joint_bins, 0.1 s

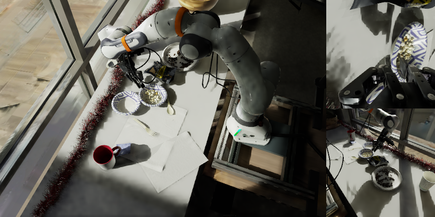R joints -8 47 3 -79 7 88 -81, 552 -11 47, -59 21 -78, -75 19 63, 25. Camera 163 713 1179, 17 -48 -86, -94 -35 1

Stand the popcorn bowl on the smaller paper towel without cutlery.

128 127 128 126 128 130 128 73
